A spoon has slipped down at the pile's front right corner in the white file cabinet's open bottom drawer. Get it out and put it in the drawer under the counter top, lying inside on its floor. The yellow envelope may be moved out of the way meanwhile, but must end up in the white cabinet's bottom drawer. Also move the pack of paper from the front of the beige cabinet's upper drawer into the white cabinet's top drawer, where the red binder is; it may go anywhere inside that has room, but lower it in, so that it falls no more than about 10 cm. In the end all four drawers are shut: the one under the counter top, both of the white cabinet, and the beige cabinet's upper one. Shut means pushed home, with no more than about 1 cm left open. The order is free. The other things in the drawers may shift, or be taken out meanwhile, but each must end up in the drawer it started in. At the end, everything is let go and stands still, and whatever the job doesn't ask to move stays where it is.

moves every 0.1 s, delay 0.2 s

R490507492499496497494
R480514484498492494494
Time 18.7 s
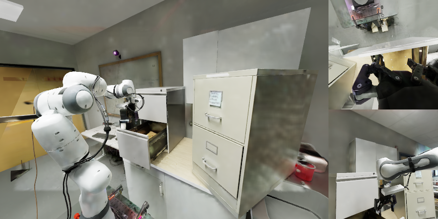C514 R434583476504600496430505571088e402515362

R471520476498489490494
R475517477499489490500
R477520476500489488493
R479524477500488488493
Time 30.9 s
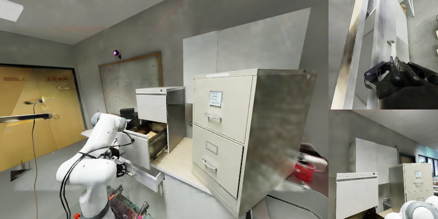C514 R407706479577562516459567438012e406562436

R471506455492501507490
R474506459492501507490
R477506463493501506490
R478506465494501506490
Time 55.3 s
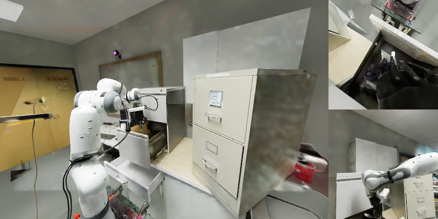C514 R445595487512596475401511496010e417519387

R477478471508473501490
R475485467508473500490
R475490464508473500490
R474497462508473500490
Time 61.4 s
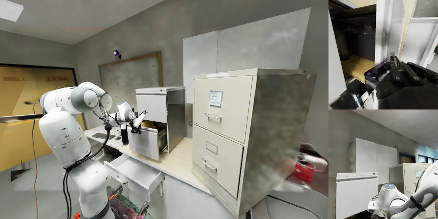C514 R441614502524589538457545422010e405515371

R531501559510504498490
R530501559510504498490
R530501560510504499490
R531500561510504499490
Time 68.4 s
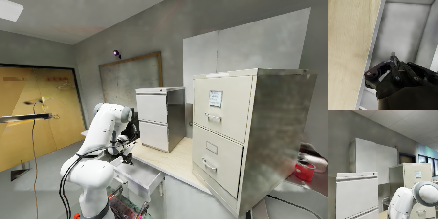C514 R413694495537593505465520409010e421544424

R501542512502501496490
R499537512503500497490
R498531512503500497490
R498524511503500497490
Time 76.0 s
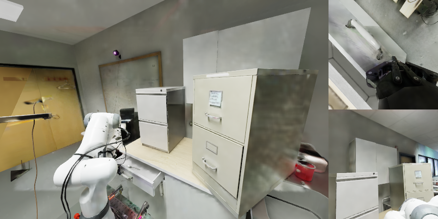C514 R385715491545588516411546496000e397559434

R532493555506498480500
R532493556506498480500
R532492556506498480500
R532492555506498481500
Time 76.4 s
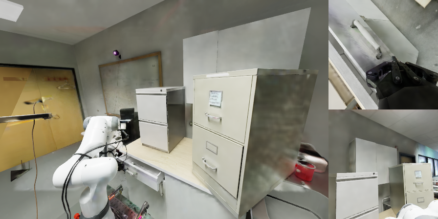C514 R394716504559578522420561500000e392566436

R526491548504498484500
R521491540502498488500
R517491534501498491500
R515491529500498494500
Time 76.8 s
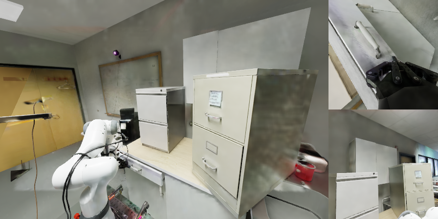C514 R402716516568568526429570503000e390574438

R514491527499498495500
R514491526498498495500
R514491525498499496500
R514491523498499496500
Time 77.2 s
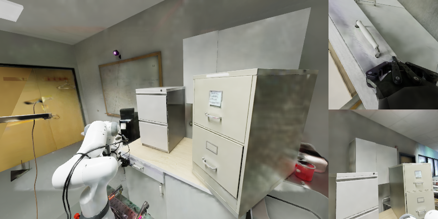C514 R405716521570566528430572504000e390577439

R513492521498500497500
R512492518498500497500
R511492517498500497500
R512492518498500497500
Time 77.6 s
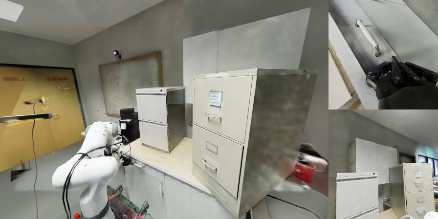C514 R407716525570566528431572504000e390579440

R512491518498500497500
R514491520498500497500
R516491522498500497500
R516490522498500497500
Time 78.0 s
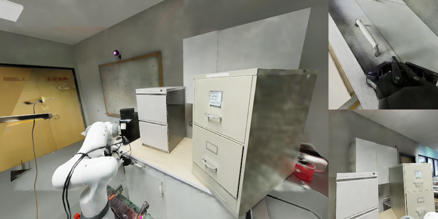C514 R407716525570566528431572503000e391580440

R516490522498500497500
R517490522499500497500
R517490522499500497500
R517490522499500497500
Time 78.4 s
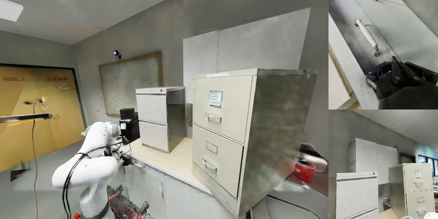C514 R406716525570566528431572503000e390580440

R517490522499500497500
R517490522499500497500
R517490522499500497500
R508487509499500497500
R500485497499500497500
R492482485499500497500
R491482484499500497500
R486477472499500497500
R482471462499501497500
R480466454499501497500
R485468461499501497500
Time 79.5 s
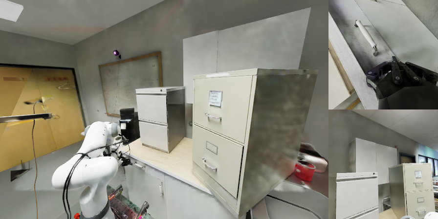C514 R404715523570566529431572502000e389578439

R491452460499501497514
R497437459498501497514
R504422459498502498524
R506433465498502498515
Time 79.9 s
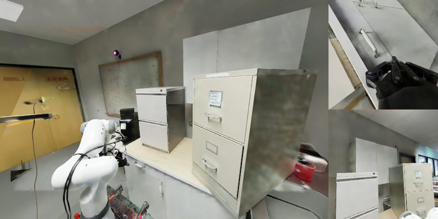C514 R398710515570565529431573502007e387570436

R510428464498502498511
R512426461497503498517
R514420459496503498512
R511435464496503499523
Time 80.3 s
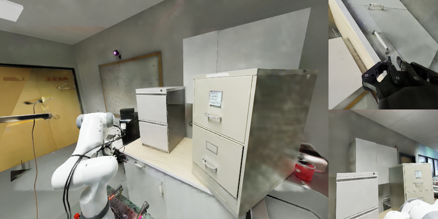C514 R398693511570564531432573503027e388555429

R512432463495502499514
R513429461495501498512
R514422459494501498516
R512437464495501498511
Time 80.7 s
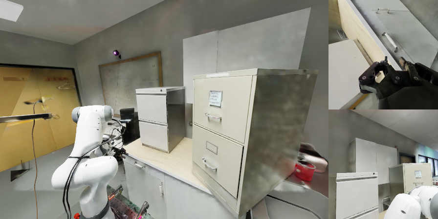C514 R399676506570564531431572505048e391542420

R513433463495501498510
R511453468495501498500
R510468471494501498500
R508482476494501497500
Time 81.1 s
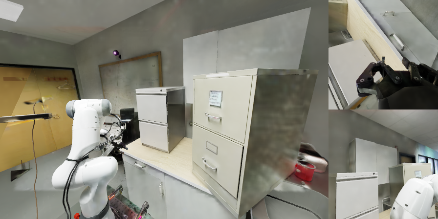C514 R401659502570565531431572505062e395531410

R507490479494501497500
R506493481494501497500
R505493483495501498500
R504492486496501498500
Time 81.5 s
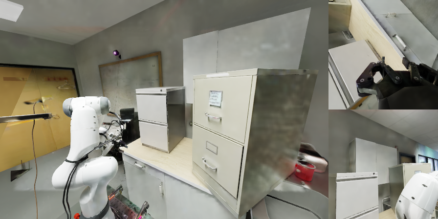C514 R402655499570564531431573504062e396528405

R503492491
R502494495
R501497498
hold
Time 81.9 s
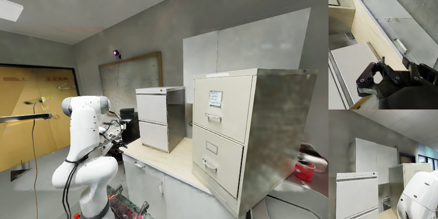C514 R403653496572564527433574502062e397527404

R500502501
R499503501
R499502502
R499502502
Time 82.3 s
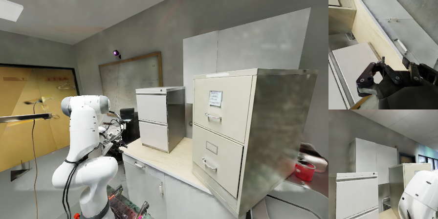C514 R404652495572564527433574502062e397526403

R499502502
R499502502
R499502502
R499502502
R499502502
R499502502
R499502502
R499502502
R499501502
R499501502
R499500502
R502492509501498501500e503498498
R510469530504494501500e509493490
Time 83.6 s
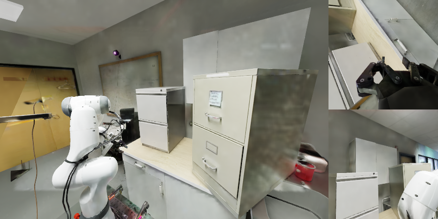C514 R403653495572564527433574502062e397526403

R523433558509487499500e518486478
R543386584513479495500e527478462
R539400565510482495500e524479464
R554367564512479489500e524476451
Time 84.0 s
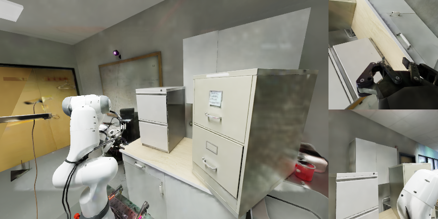C514 R407641509570561537433575502062e400525400

R536406536508484491500e515483462
R549369539510480483500e514482451
R534404522506485486500e508487462
R551362521508482476500e507486451
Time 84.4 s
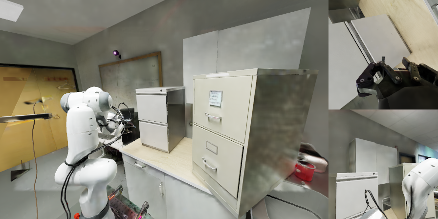C514 R421611526568551552439579501062e405520392

R537398510505487481500e504490462
R551363502506486472500e501490451
R535402496503490479500e499493463
R542376486503489470500e494493455
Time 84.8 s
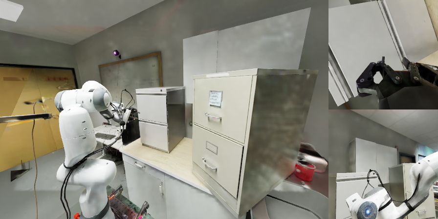C514 R435576533568533565455589502062e408517381

R541367475501491465500e489495453
R529398478500493472500e490497463
R524408472499495473500e488498465
R512437477498496479500e489499474
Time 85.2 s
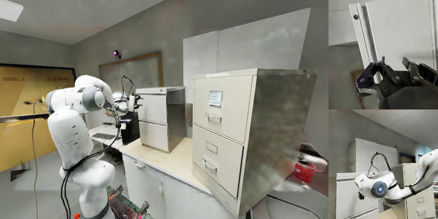C514 R449539531569511571480598504062e407515371

R504462485497497485500e492500483
R499482491497497491500
R496495496497497494500
R495500499498497496500
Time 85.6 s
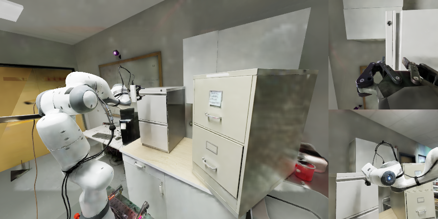C514 R455519525569498572498600505062e405514363

R497500499498498497500
R497501498498498497500
R498501498498498498500
R499500497
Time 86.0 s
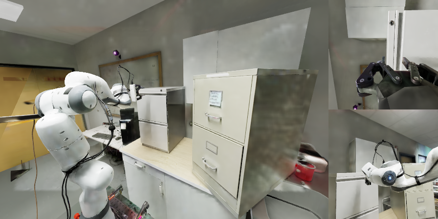C514 R454519525568497573501600503062e405514363

R499500497
R499499496
R499500497
R499501497
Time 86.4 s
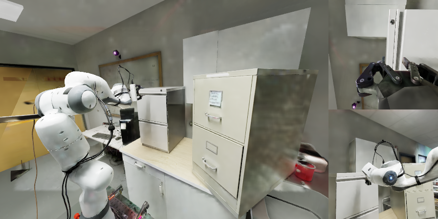C514 R454519525567497574502600502062e404514363

R500501499
hold
hold
hold
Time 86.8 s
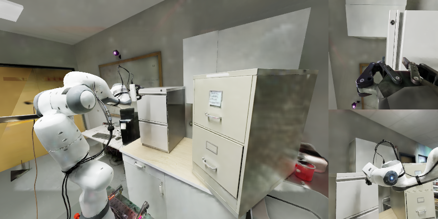C514 R454519524567497574502600502062e404514362

R508500513
R516500525
R522500536
R524499543501501501500
R521499542
R517499538
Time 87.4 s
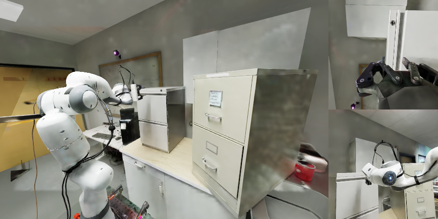C514 R458519528568497573503600502062e406514366

R515498534
R511496526
R510496524
R509496522
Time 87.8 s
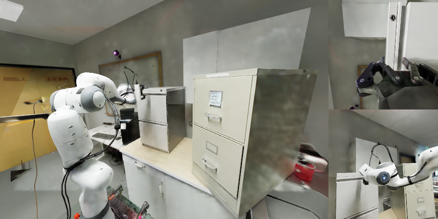C514 R462520534568498573501600502062e409515373

R509497521
R508497519
R508498518
R508498518
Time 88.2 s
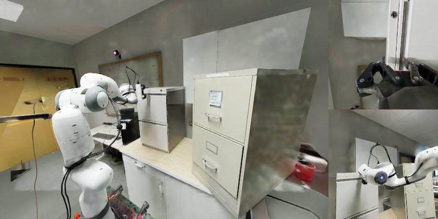C514 R464519538568497573501600503062e411516377

R508498518
R508498519
R506499517
R505499515
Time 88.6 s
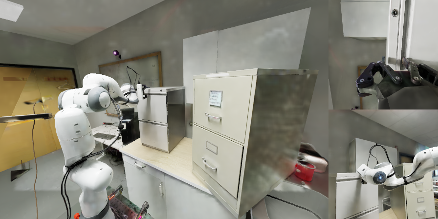C514 R465519540568497573501600503062e412516379

R504499513
R503499512
R502498511
R502499510
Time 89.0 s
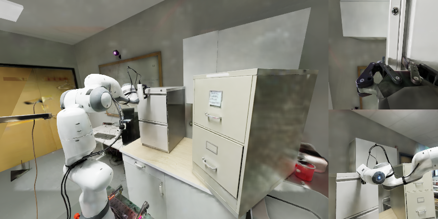C514 R466519541568497573501600503062e413516380

R502499509
R501500507
R500500505
R500500500
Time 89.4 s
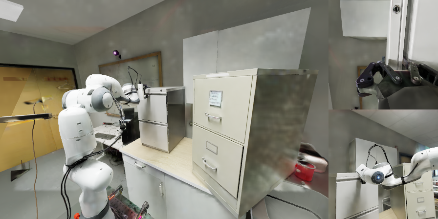C514 R467519543568497573502600503062e413517381

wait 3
R498498500
R496496500500499500500
R496493500
R497491499
R498491498
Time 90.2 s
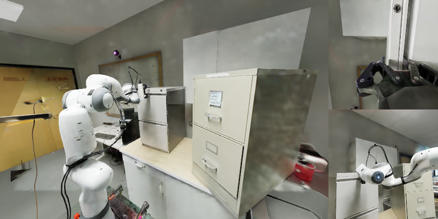C514 R466518543568497574502600502062e413517382

R498488498
R498482497
R497476497
R497471496
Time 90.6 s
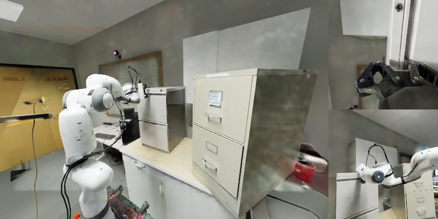C514 R466518543567497574503600501062e413517382

R496466495
R495462492
R493458489503500499500
R490457485504500498500
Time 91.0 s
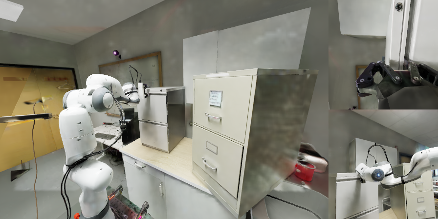C514 R466518543567500574501600499062e414517382

R487455480505500498500
R484454475505501498500
R481453471505501498500
R477453465505500498500
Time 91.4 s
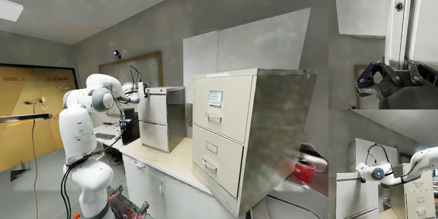C514 R466518543567502574500600498062e414517381

R474453459505500497500
R471453455506500497500
R469453452506501497500
R472457457506501497487
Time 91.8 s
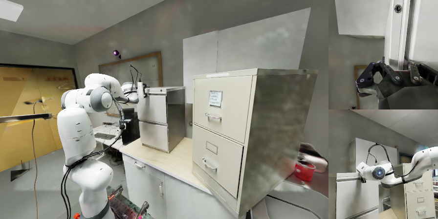C514 R465518541567503574499600497062e412516379

R475462462506501497487
R479466469507501496474
R482467473508501497484
R484471476508501497471
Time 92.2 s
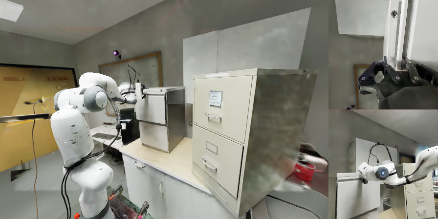C514 R462520536567504575499600495050e410515375

R485472478508501496480
R486474479508501496472
R486476480508502497477
R485474478509502497480
